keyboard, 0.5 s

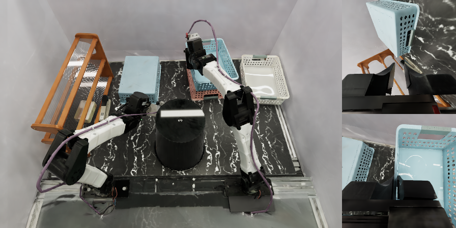R 83 793 775, -13 59 79, 98 -2 17, 7. L -201 808 550, -2 59 81, 0 81 -59, 25. Camera 940, -2 86 51, 100 2 0

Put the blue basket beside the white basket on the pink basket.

R> d1 x7
